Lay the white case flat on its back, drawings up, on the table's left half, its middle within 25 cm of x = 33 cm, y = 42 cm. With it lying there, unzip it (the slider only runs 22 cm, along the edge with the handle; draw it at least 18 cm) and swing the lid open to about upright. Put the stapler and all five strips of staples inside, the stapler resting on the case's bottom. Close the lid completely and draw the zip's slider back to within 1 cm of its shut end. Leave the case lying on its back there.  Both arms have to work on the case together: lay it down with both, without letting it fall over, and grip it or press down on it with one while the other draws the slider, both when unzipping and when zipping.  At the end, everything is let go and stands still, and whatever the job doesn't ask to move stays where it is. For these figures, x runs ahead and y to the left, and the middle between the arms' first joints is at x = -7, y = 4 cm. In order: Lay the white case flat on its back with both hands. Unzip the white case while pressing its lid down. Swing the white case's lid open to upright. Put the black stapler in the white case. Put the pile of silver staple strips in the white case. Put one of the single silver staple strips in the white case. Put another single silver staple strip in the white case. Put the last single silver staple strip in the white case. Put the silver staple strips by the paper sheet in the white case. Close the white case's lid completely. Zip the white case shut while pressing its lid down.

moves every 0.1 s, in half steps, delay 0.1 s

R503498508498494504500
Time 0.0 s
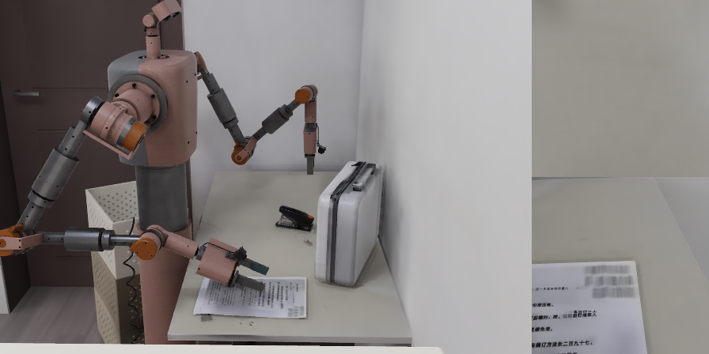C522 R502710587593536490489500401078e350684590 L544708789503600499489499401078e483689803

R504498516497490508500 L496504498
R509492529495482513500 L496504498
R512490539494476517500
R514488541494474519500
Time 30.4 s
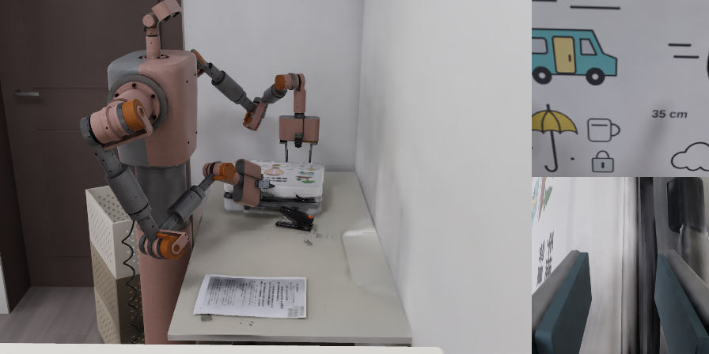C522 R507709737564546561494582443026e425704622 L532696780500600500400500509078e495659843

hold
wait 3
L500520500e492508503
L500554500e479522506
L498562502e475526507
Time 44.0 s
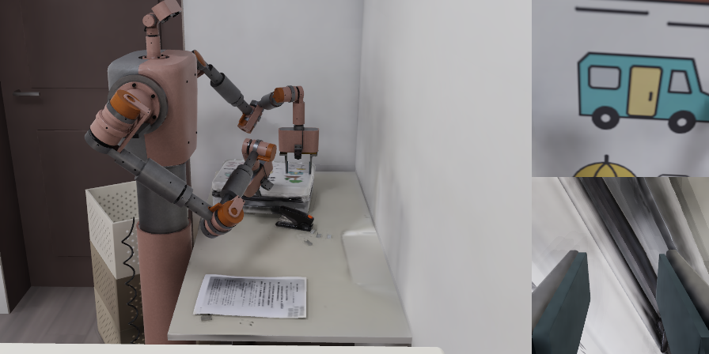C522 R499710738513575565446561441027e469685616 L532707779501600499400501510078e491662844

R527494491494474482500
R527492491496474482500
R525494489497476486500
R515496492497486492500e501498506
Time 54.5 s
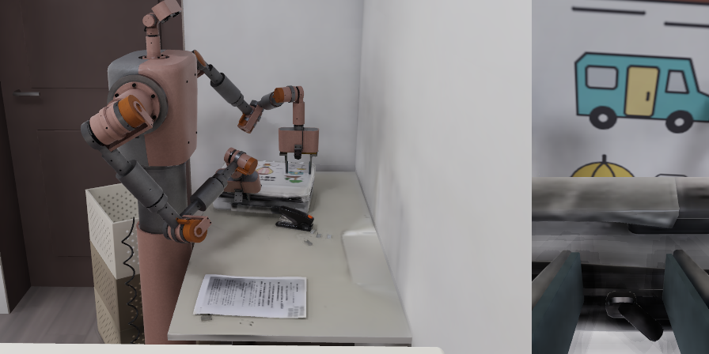C522 R482721749510574566401500516032e440697632 L532707780501600500401501511078e491662844

hold
hold
R500500500500500500468
R500500500500500500468
R500500500500500500488
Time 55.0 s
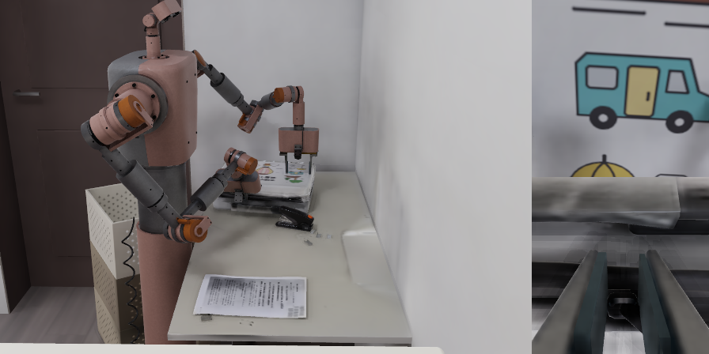C522 R482721749510574566401500516012e440697632 L532707780501600500401501510078e491662844

R500500500500500500489
R500500500500500500489
R500500500500500500489
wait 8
L500504500
L500504500
R496500500 L500504498
R494500501 L500504498
R486500501 L500504498
R478500504 L500504498
R472502505
R470502505
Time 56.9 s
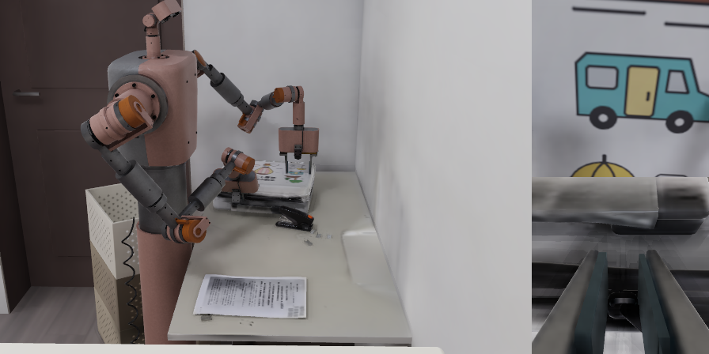C522 R479721750510574566401500516012e439698632 L532707780501600500401501510078e491662844

R476500502
R478500502 Le501490508
R476500504 Le503488508
R484500504
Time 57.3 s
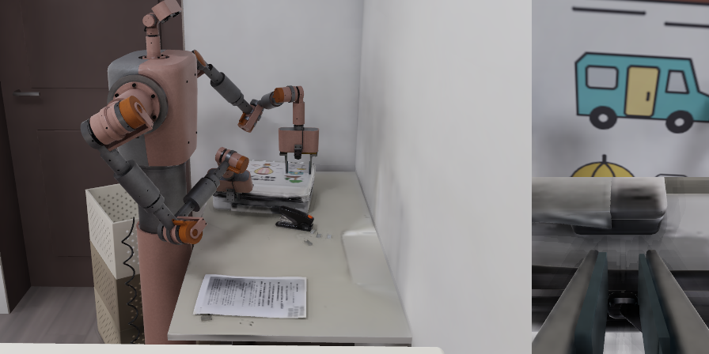C522 R474721751511574566401500516012e436699632 L532707780501600500401501510078e491662845

R492502501
R492500501
R494500501
hold
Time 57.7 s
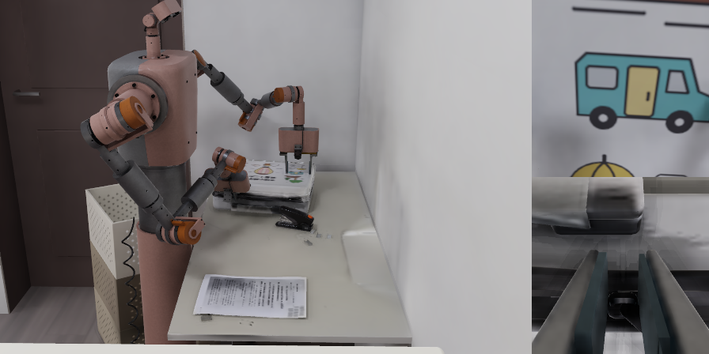C522 R472721751511574566401500516012e435699633 L532707780501600500401501510078e492661845

R498500500500500500514
R500500500500500500514 L500504498
R500500500500500502505
hold
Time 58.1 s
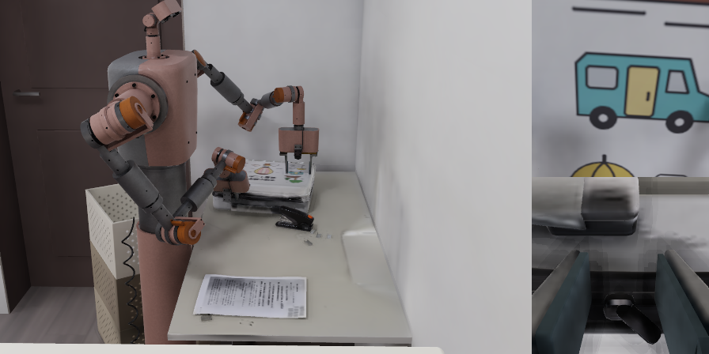C522 R472721751510574566401500516026e435699633 L532707780501600500401501510078e492661845

hold
hold
R500494496
R499488490
R499490490e482504504
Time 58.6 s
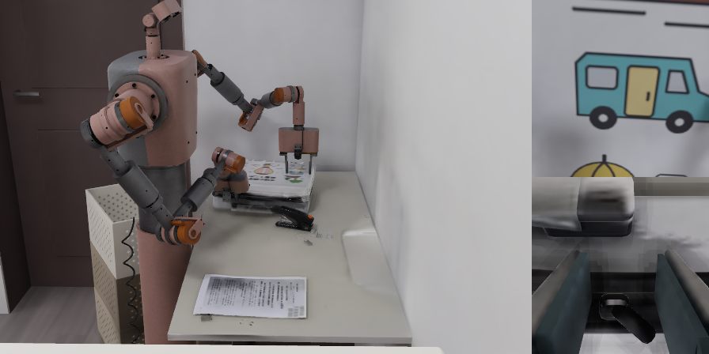C522 R471720751510574566401499515026e434699633 L532707780501600500401501510078e492661845

R499492492e477504508
R497492492
R499490492 Le501490508
R499490492 Le501488508
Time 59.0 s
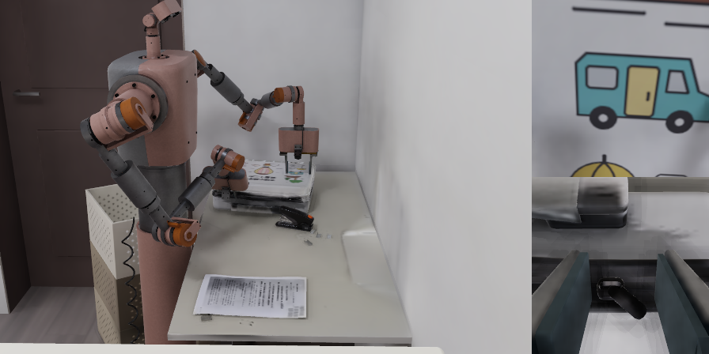C522 R471718749509574566401499515026e432699633 L532707780501600500401501510078e492661845

R499492492e484502506
R501494494e482502506
R499494494
R499494494
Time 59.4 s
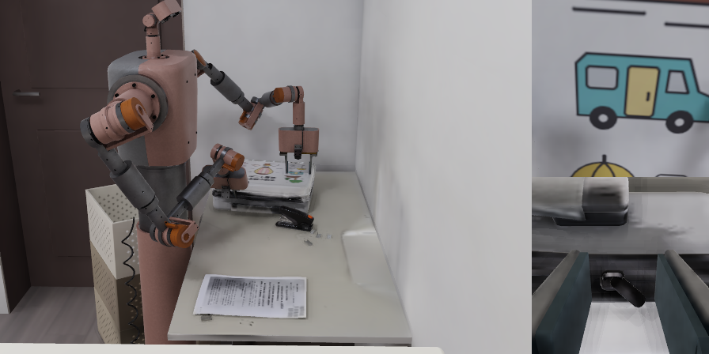C522 R471717747509574566401499515026e430700633 L532707779501600500401501510078e492659846

R502494496
R500496496
R500496496e488502503
R500496496e486502505
